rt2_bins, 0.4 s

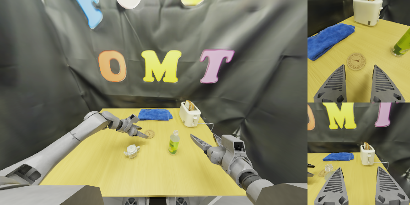R 214 -257 234, 93 1 -36, 1 -100 0, 119. L 373 102 77, 38 -55 -75, -82 -57 0, 96. Base. Camera -118 26 648, 86 -1 -50, -1 -100 1

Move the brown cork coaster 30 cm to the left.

0 128 128 128 128 128 128 3 152 112 114 132 133 120 16 128 128 128
